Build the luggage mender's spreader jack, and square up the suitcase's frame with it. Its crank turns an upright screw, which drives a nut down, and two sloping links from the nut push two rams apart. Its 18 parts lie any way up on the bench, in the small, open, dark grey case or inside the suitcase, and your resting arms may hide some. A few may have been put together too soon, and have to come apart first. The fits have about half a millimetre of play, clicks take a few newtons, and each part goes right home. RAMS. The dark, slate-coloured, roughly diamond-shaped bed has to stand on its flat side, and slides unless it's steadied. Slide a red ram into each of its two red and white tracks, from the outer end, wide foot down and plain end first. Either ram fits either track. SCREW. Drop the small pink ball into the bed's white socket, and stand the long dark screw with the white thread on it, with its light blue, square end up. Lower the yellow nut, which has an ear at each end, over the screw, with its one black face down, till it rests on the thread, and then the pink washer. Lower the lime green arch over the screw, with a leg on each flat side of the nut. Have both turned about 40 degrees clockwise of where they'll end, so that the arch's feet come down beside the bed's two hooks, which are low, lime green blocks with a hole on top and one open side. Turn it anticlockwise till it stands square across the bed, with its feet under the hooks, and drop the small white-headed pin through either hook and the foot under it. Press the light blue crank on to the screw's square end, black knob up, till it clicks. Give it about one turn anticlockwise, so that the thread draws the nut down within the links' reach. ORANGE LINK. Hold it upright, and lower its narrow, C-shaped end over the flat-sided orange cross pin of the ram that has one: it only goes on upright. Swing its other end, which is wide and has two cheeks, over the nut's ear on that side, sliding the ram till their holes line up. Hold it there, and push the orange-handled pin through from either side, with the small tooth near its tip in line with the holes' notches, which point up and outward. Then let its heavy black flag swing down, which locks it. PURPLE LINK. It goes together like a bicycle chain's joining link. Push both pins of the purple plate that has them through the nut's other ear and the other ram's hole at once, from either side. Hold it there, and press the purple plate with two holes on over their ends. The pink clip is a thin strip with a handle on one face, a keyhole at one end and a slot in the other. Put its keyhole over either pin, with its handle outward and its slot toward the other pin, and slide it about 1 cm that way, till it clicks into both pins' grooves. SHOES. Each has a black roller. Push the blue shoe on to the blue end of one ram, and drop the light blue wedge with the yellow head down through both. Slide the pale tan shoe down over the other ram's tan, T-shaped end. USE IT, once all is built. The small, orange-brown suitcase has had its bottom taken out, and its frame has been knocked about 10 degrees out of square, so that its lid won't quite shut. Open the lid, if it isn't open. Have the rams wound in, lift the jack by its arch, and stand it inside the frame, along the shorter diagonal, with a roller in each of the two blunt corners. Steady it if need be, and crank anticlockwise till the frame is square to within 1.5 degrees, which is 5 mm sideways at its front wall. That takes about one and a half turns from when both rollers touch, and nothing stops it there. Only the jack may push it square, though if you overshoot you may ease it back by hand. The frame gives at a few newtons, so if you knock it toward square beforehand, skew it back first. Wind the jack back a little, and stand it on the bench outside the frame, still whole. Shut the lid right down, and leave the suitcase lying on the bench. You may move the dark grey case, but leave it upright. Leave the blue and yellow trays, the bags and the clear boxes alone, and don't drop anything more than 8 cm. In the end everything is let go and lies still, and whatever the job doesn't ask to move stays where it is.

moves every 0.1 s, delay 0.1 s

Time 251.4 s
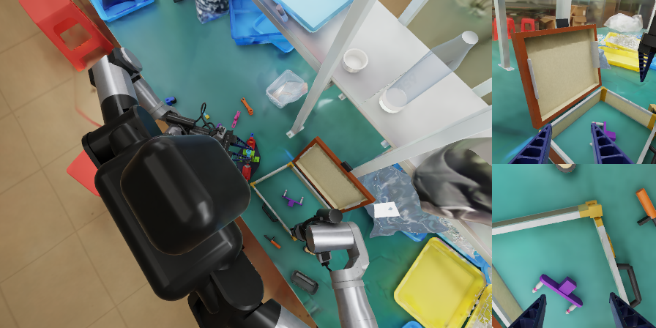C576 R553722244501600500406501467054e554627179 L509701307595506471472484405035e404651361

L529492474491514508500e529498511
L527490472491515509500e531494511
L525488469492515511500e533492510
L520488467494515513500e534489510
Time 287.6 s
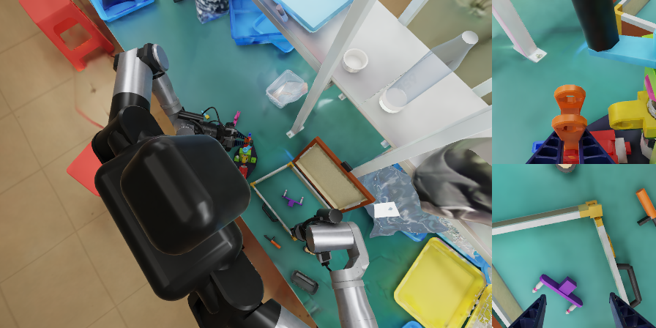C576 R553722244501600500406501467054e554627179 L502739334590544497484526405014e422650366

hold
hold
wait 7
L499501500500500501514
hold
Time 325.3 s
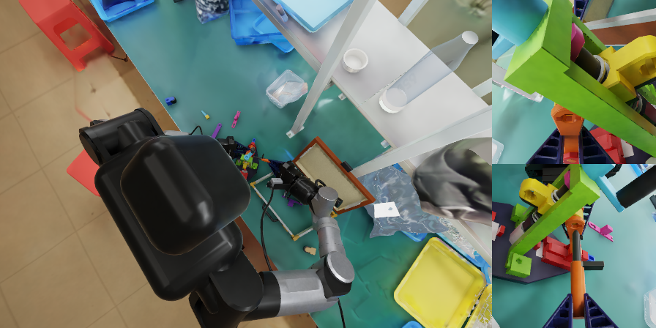C576 R523734311433542561521431570012e554661215 L505741323596529499478568430014e385680314

hold
hold
R500500500502500498490
R499500500503500497490
R498500500
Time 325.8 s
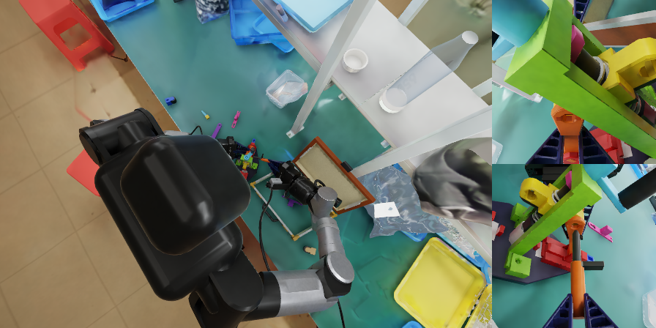C576 R522735311434542562519430569012e554661214 L505741323596529499478568430014e385680314

R497499502
R496499502
R495500502
R495500502
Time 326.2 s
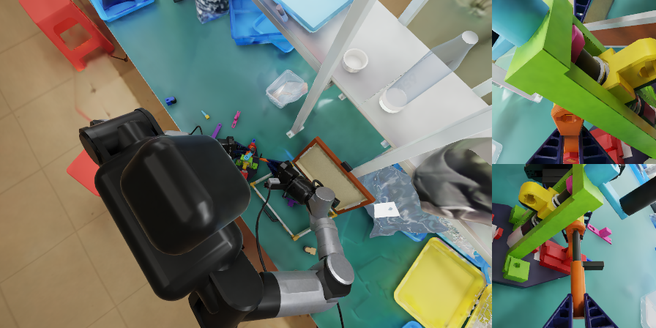C576 R520734311434542562519429568012e554661214 L505741323596529499478568430014e385680314

R494500502
R494500502
R494500502
R494500502
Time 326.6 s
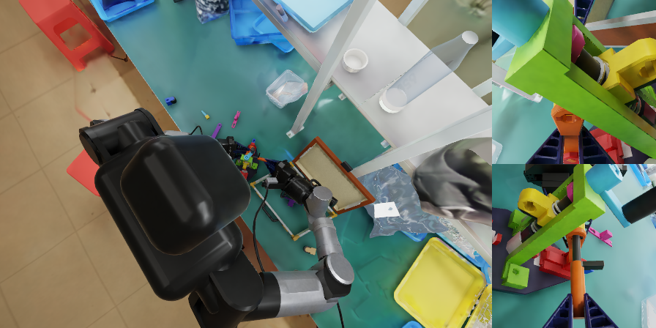C576 R518734312434542562519429568012e553661214 L505741323596529499478568430014e385680314

R493500503
R493500503
R494500502
R497500501
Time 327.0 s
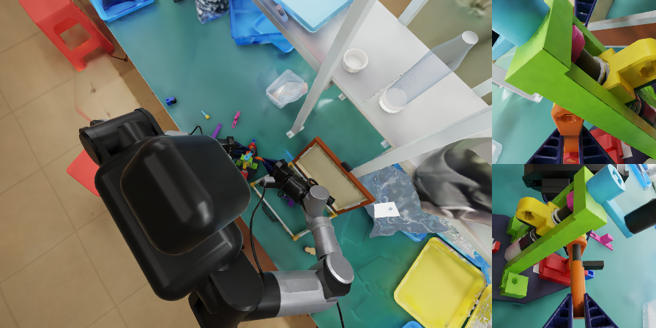C576 R516734313434542562519429568012e553661214 L505741323596529499478568430014e385680314

R497500502
R496500502
R496500502
R496500502
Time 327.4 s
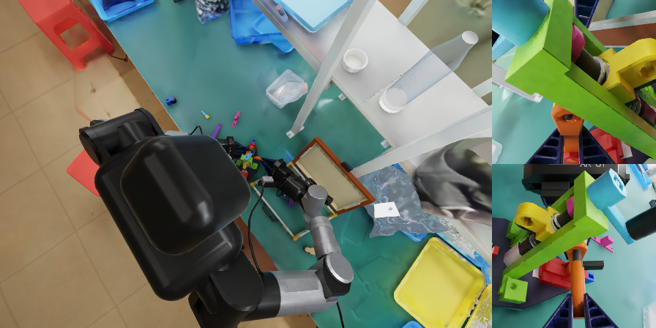C576 R515734313434542562519429568012e553662214 L505741323596529499478568430014e385680314

R495500502
R495500502
R497500501
R497500501
